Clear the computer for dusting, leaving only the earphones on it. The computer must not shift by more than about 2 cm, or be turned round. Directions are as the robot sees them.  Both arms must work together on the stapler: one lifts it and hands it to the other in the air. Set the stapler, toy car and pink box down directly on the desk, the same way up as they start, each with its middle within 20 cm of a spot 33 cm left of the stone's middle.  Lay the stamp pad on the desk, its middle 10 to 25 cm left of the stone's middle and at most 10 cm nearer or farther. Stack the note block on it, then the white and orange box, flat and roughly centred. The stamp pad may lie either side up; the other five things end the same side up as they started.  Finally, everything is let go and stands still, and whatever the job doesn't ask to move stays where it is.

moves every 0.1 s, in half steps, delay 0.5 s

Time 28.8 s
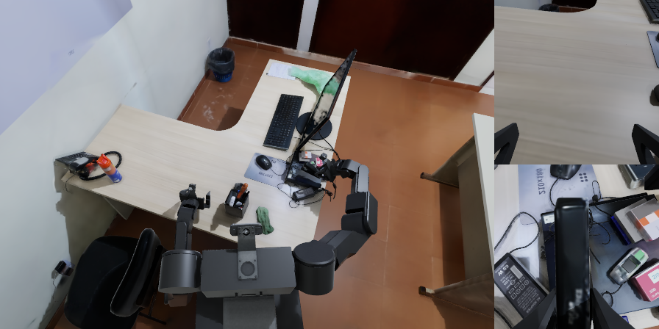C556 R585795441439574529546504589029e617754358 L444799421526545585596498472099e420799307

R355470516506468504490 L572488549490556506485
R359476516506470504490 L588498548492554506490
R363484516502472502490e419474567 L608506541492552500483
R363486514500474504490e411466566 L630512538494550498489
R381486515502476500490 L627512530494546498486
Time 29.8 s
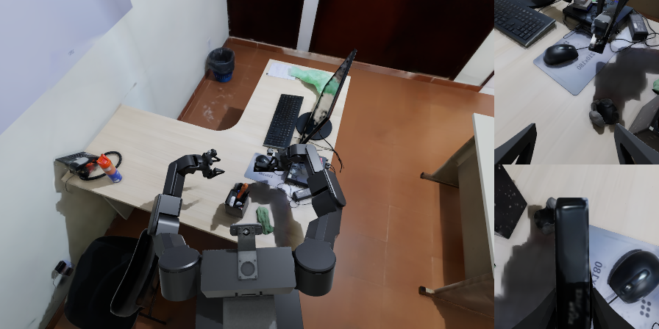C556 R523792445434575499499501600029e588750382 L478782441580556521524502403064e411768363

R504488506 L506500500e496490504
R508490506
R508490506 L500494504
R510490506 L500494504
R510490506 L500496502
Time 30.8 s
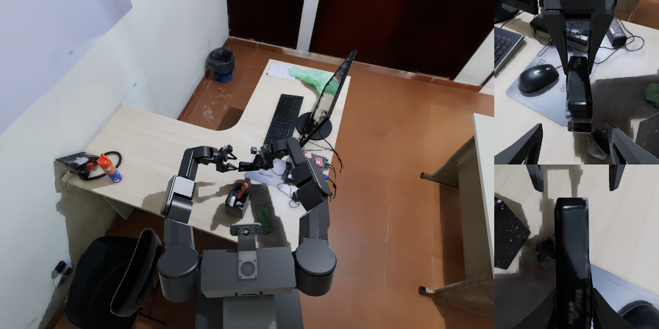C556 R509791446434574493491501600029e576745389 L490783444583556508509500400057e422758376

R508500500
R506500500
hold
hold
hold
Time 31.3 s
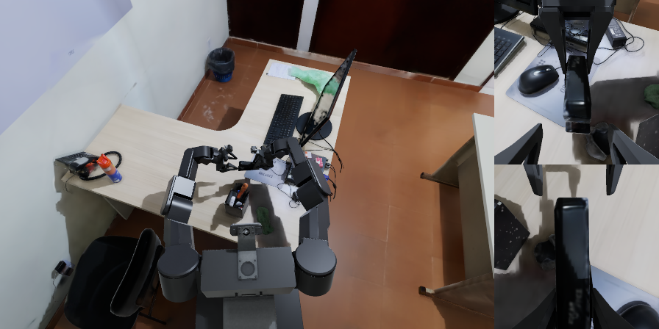C556 R509791446434575493491501600029e576744389 L490783444582556508509500400057e422758376

hold
hold
hold
hold
L514512503
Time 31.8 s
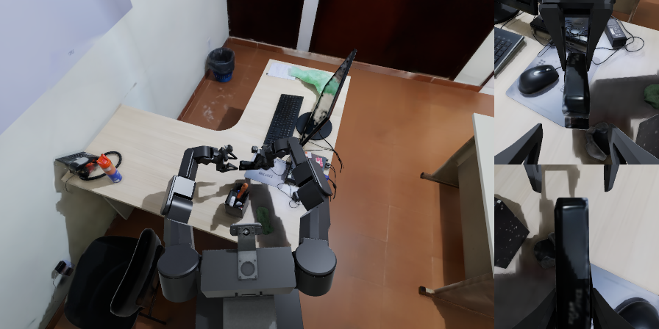C556 R510790446433574494492501600029e576744389 L490783444582556508509500400057e422758376

L530524505
L538534506
L554528500498504496500
L550518498498504496500e525488517
L536512502e515482515
L518510501
L510506504
L510504502
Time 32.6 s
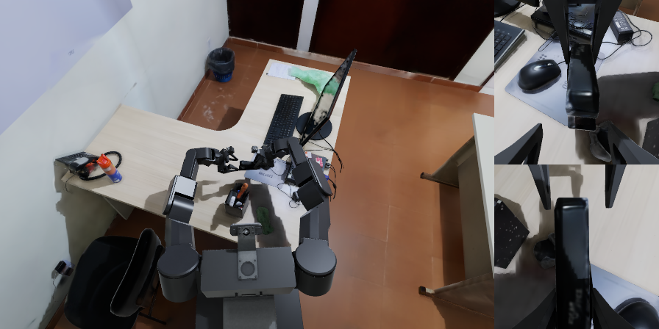C556 R510790446434574494492501600029e576744389 L493789445582557508510501400057e424758377

L510502500
L512498501
L512496501
L514494501
L512496501
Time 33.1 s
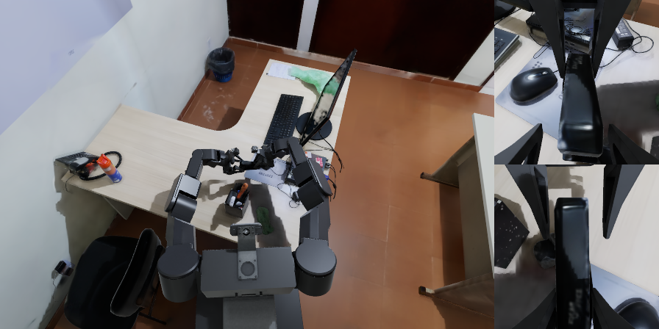C556 R510790446434574494492501600029e576744389 L497792446583555508509500400057e426757378

L510496500
hold
hold
hold
L500502500500502500460
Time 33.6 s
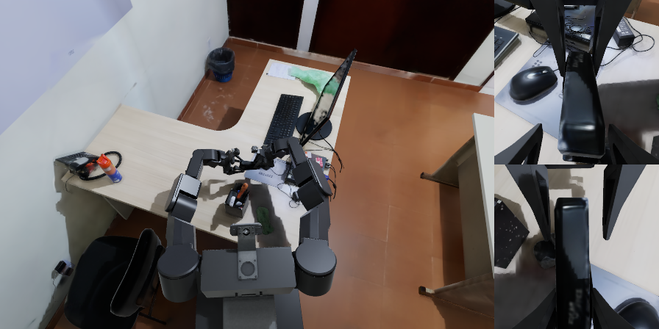C556 R510790446434574494492501600029e576744389 L498791446583556507509500400057e426757378

L500502500500502500460
L500500500500500500460
L500498502500498500476
L500498502500500498476
L498500502500500498476
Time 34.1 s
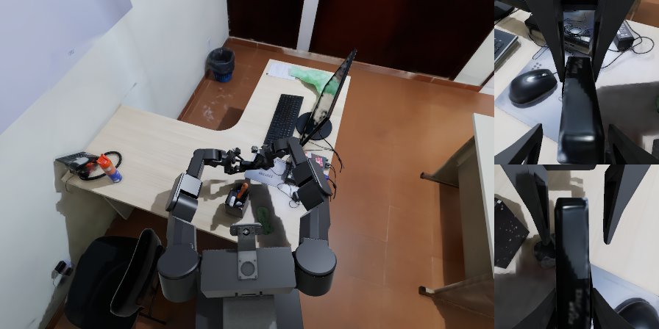C556 R510790446434574494492501600029e576744389 L498791446583556508509500400042e427757379

R498498500500498502520
R498498500500498502520
R498500498498500500518 L498498502
R500502504 L500496500
R500504504 L500494500
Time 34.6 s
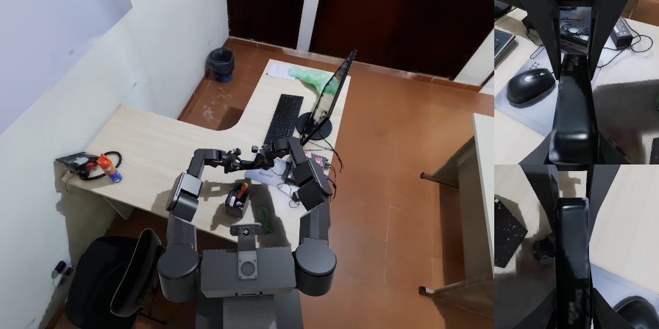C556 R511791447434575495493500600029e576744389 L499792445583556506508500400025e427756379

R500504502 L500494500
L500496502
R510488502 L480498497502494500490
R524474503 L460502492502488500490
R564468509502522502500 L425506481502480494490
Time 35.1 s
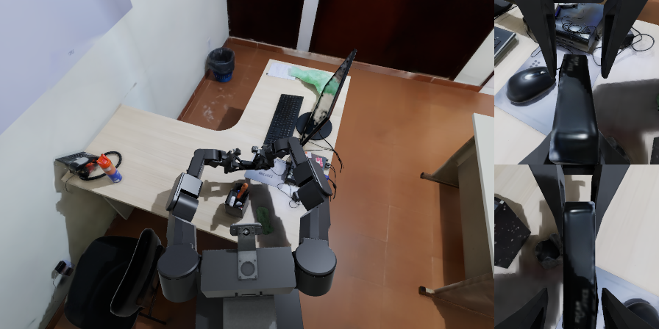C556 R510790446433574493491501600047e576744389 L499792446582556506508499400025e427757379

R606474513504542500500 L381530473500472500490
R632508494506550496500e646542416 L351536467500464502490
R611528483502556502500e624556403 L353528466500462500490
R587518476506552502500 L361514468504462500490
R577502479508554506500 L363514470504462500490
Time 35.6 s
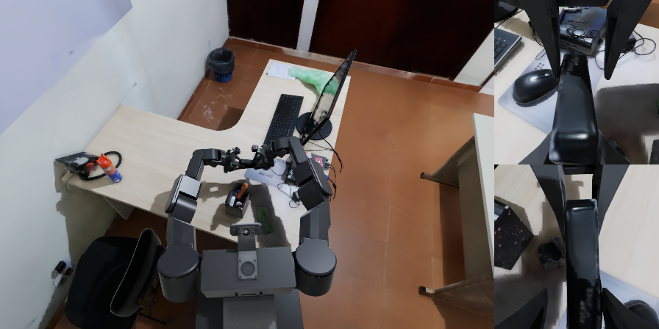C556 R511784449430572498498502600047e582745386 L495790445582555513515500401025e422761373

R585498484508556504500 L359512472504460500490
R593502486508556502500 L355516472502456502490
R591506486506558502500 L355516472502456502490
R589506486506558502500 L359522468500456502490
R585508486506558502506 L357522472500456502490
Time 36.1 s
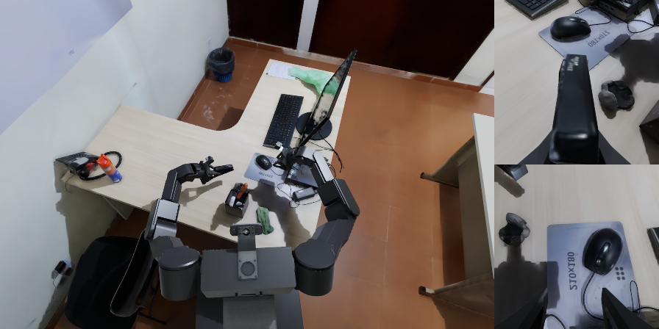C556 R540788451440572535551501586047e606755368 L460799440573556539548499412025e402773351

R585510488506558502506 L355520470502456504490
R581516490504558502512 L351520471500454504490
R576522491504560502509e479548469 L353520470500456504490
R552526494504552502515e465550482 L355520472500456504490
R518536495502546508511 L349526469498456504490
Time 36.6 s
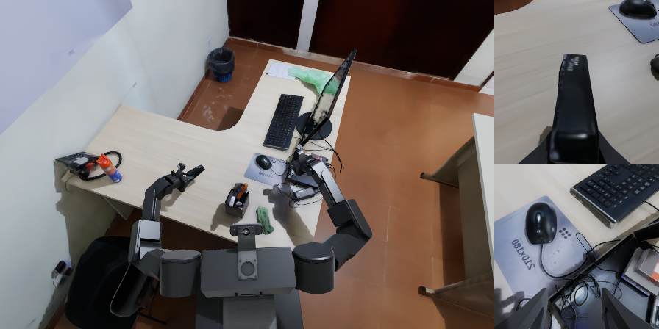C556 R565792451469569565590500543049e615764351 L425803436552555565579498438025e391776330

R492534498500530510511 L371544472496464504490
R488532497498518508506 L395560473494472504490
R494524498498510504500 L439566479494484502490
R488522497496504504500 L467564483494492500490
R480518497 L487552485
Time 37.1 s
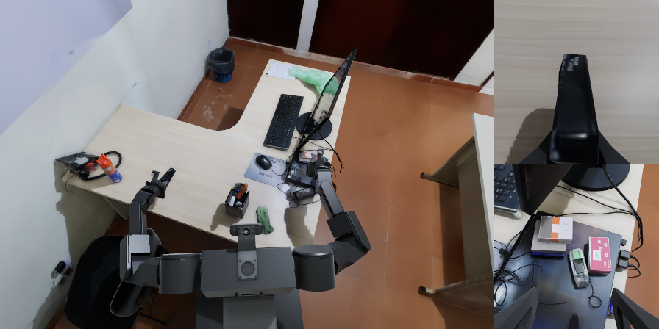C556 R589796450510566574599497489069e614772344 L392807432523554581596499473025e387777318

R480516497 L495540488
R478516499 L502528492
R478516499 L504522496
R484514497 L506514498
R496508498 L508510498
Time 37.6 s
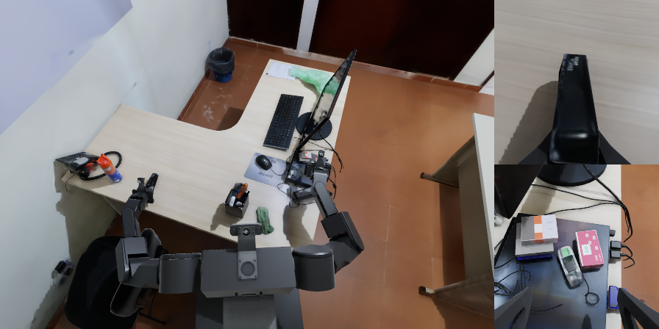C556 R590798450516567573598498481075e609775345 L376818430510555583599499488025e386776316

R500506498 L508504500
L508504500
L508504500
L508504500
L506504500
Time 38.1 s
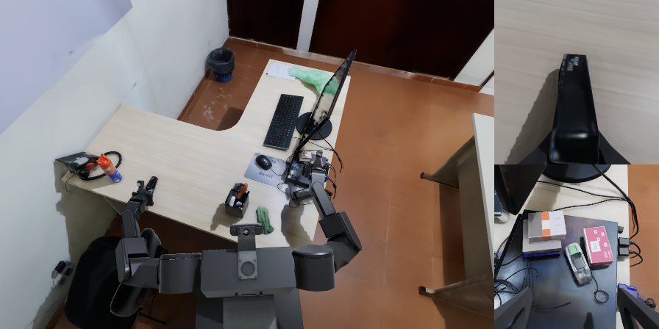C556 R587800450514568572598500481075e608776345 L375822429510556582599499488025e386776316

L506504500
L504504498
L504504498
L502504498
L502504498
L504504498
L502504498
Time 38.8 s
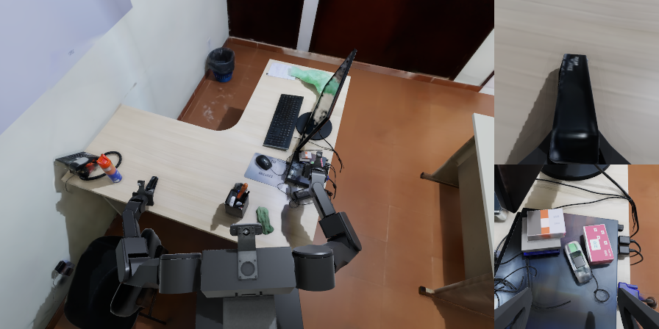C556 R587800450514568572598500481075e607777345 L376822429510556582599500488025e387777316

L502504498
L502504498
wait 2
R500514508500502500500 L500502498500500500529
R499528516500506500500 L500502498500500500529
R499548526500510502500 L500500500500500500526
R497554532500510500500 L498498500500500500507
R501546528498506500505
R505526528
R507510522 L495486488
R501506518 L493474474
R495504514 L490442458
R498506510 L482422449
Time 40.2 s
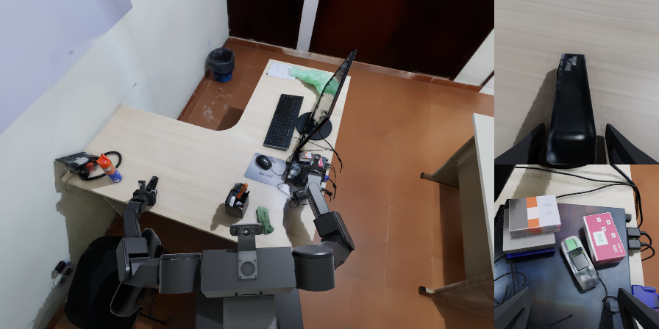C556 R587812454519568571597500474077e602780347 L377822429511556582599499487052e387777316

R500500500500500500500 L500500500500500500500
R500500500500500500500 L500500500
L502512494492498496500
L501498484
L488496493
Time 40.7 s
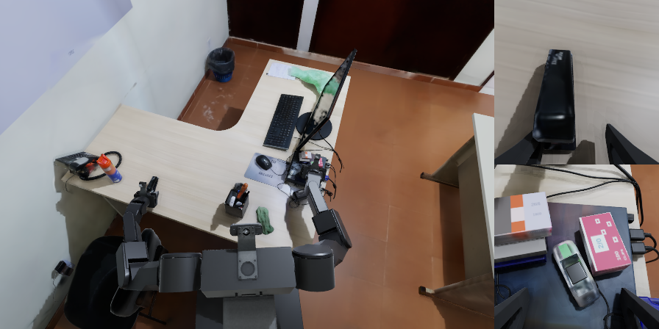C556 R589814456520567571596500474079e600780349 L380818424513558581599496486052e387778312

L488494497
L488494497
L492496498
L494498498
L496500498
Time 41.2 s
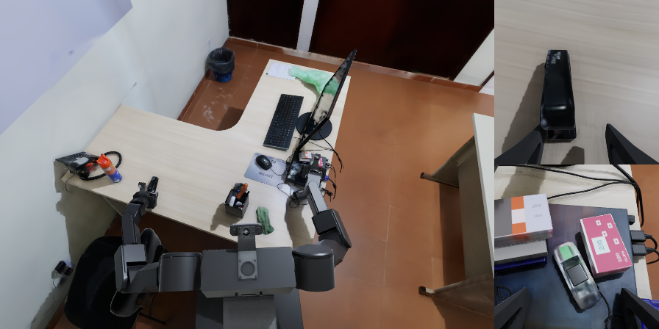C556 R589814456520567571596500474079e600780349 L381817423514558580599496486052e386777309

L496500498
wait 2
R500498504 L492490490504500502500
R498498508500498500500 L487482481506498504500
R498498510 L485458477504498506500
R498498510 L489432483
R500502506 L496408494506502502500
R500502506 L496406498506502502500
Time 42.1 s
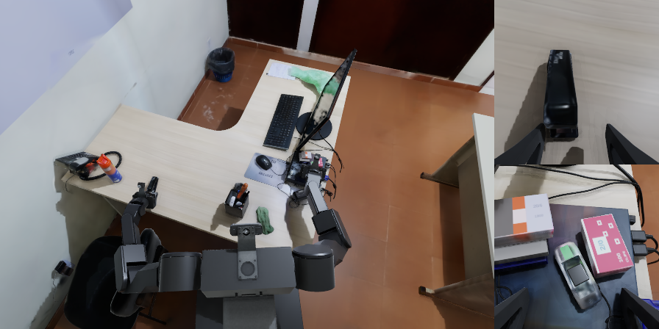C556 R589814456519567572597500474079e600780349 L380817422513557581599497486052e385777308

R498502506 L500432498
R498502506 L500456498
R498502506 L502480498
R496502504 L498492498
R494502502 L498496500
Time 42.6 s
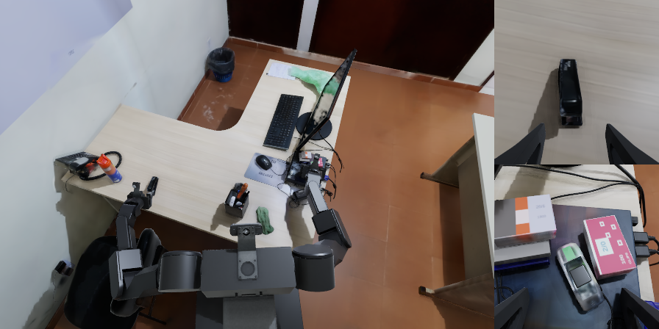C556 R588814457519567572597500475079e600780349 L378805418511557581599498487052e384775302

R494502502 L498496500
R494502502 L498496500
R494502500 L498496500
R496502500
R496502500
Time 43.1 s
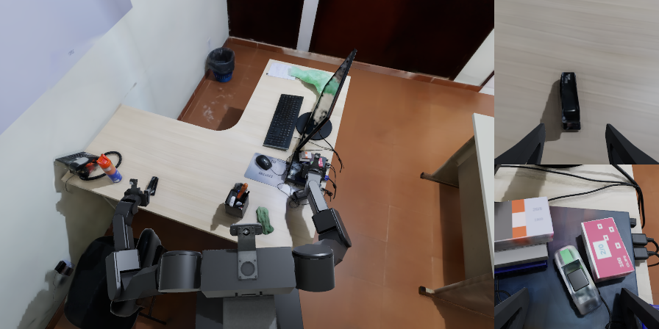C556 R589814457519567572597500474079e600780350 L378798417512556582599499487052e382774301

R496502500
R496502500
R496500500
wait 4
R498500500500498500495
R498500500500498500495
R500500500500500500490
R502498500500500500490
R506498498500500500490
R510496498500500500490
R512496499500502500490
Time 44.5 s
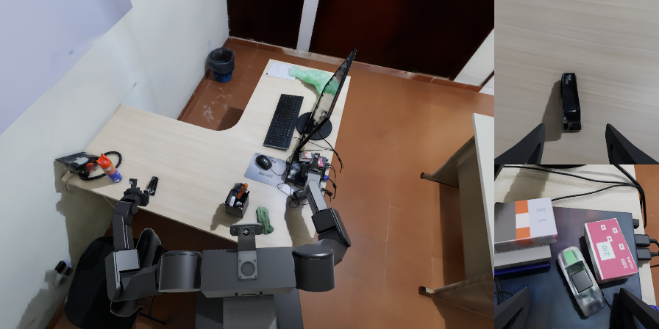C556 R588814458519567572597500475074e600780350 L378797417512556582599499487052e382773301

R514496499500502498490
R514496499500502498490
R512496501500502498490
R512496501502502498490
R510496500502500500490
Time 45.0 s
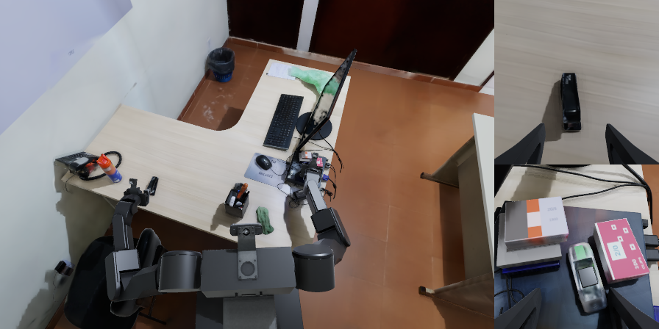C556 R586814458517567572597501477054e599780350 L378797417511556582599499487052e382773301

R508500498500500500490
R508500498500500498490
R508500498500502498490
R508500498500502498490
R506500498500500500490
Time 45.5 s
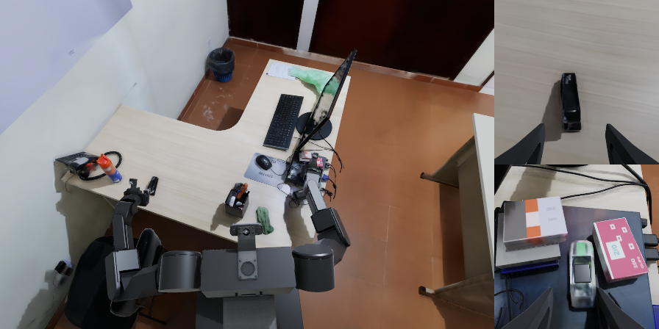C556 R586814458517567572597501476033e599780351 L378797417511556582599499487052e382773301

R506500498500500500495
R508500498500500498495
R506480494500500498495 L518498507500504500500
R504462490500500500505 L534496511500510500500
R495426484502480500500 L571488525502520500500
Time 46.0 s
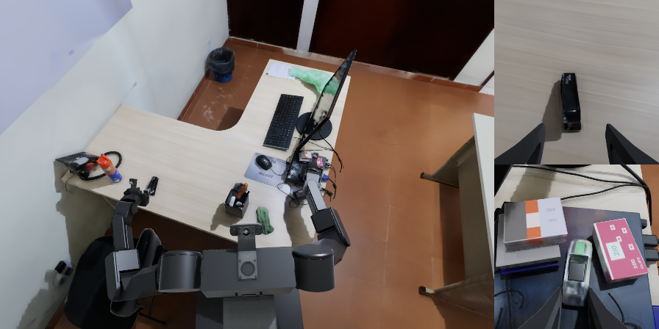C556 R586814458517567572597501476022e600780350 L378797417511556582599499487052e382773301

R479394481506458500500 L601486534502528500500
R459394482510444498500 L628474548504534498500
R433414487510436498500 L640476550502536498500
R398450488506432500500 L652482551502538496500
R390464493504434500500 L654482549502538496500
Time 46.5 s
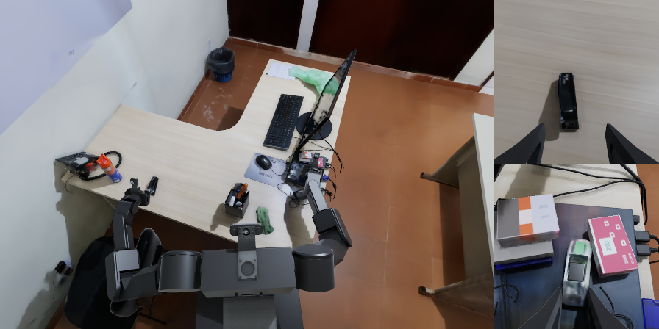C556 R587812456516570570597500478022e602778349 L380797417514557581599500484052e382773302

R384468499504434500500 L648480549502536496500
R392472505506436500500 L650478549502538494500
R402486506502438500500 L650482545500540494500
R398494504500438500500 L644490544498540496500
R386492507500436502500e440476583 L642498540498542498500
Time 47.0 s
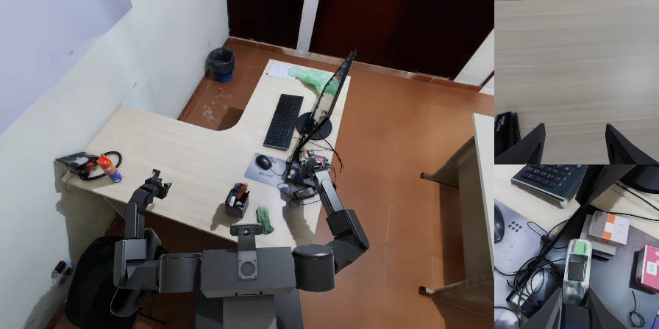C556 R568798450473569567593502536022e613769347 L410793427536559573589502455052e385775317

R364488506500434504500e418478596 L644500538498544498500
R350490507498434506500 L645502534496546498496
R356490504498434504500 L647502532496548498500
R368490508498440502500 L645504532496548498495
R372490506498444502500 L645504532496546500500
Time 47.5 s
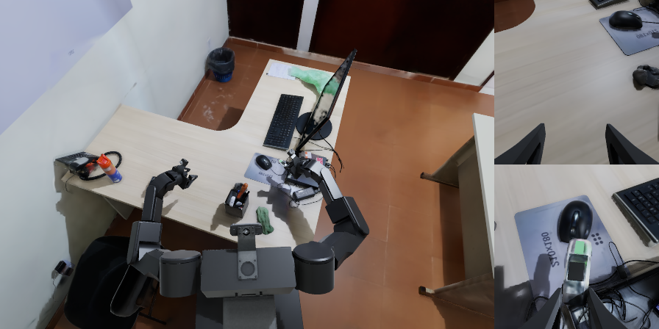C556 R549795448443569545562499579022e611761358 L440788435557558558571502429052e393775335

R394490505498460502500 L631508530496542502500
R414484504496476504500 L621506525496538502500
R448488498498486502500 L587508520494526502500
R462492498498492500500 L563504515494518502500
R462488496502494502500e479480513 L532508507496508504500
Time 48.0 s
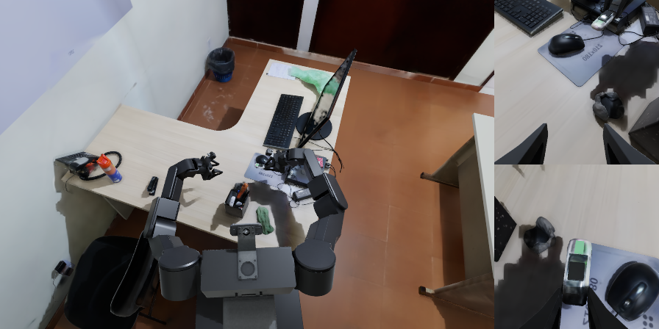C556 R519795446427568503503499600022e590751380 L476787441577558527531502405047e408768360

R460486498502494500500e479480513 L518506505
R470486495504490496500 L518500499
R470480499504492502500 L518502499
R466482499504494504500 L518500499
R472488497 L518500499
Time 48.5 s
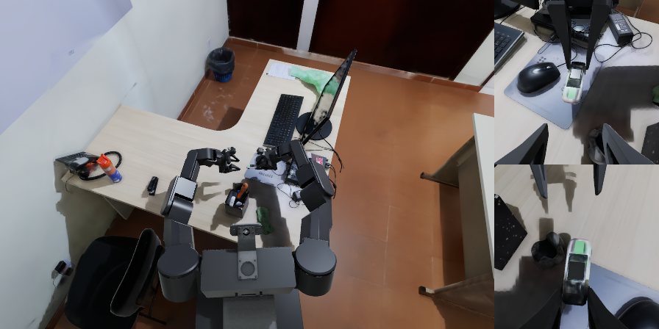C556 R512795447425566495495502600022e578744389 L493788445581559509511501401047e422759376

R484496495 L518496499
R492496498 L512494501
R494496500 L504496500
R496498498
hold
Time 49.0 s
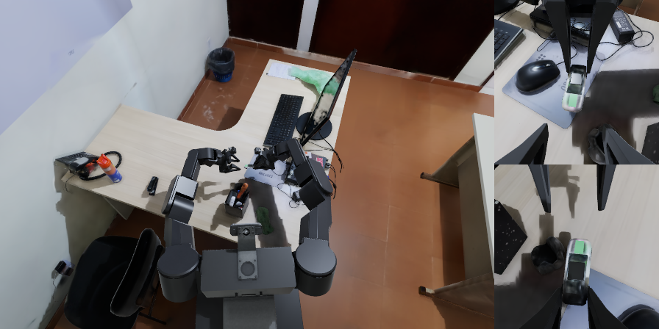C556 R509793447426567494492501600022e577742390 L493789445580559509511500401047e423758377

hold
hold
hold
L510506504500506500500
L520512511500512500500
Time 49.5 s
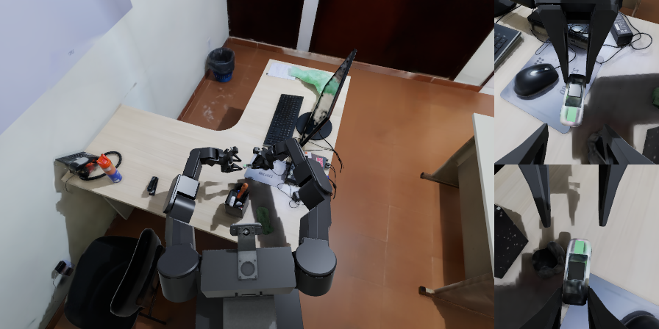C556 R508793446426567493491500600022e576742390 L495788445581559508510500400047e425757378

L527510513498506500500
L528506509
L518514501
L508522498e504486508
L508514498e502486506
L498512498
